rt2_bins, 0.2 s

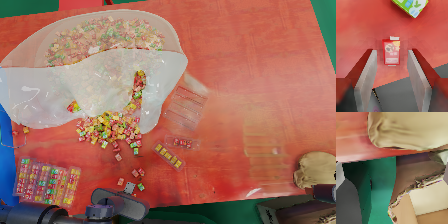R 415 -468 107, 2 0 -100, 2 -100 0, 90. L 346 136 29, 1 0 -100, -24 -97 0, 27. Camera 416 -41 853, 29 8 -95, 6 -100 -7

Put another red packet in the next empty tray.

0 128 128 128 128 128 128 1 128 128 123 128 128 128 176
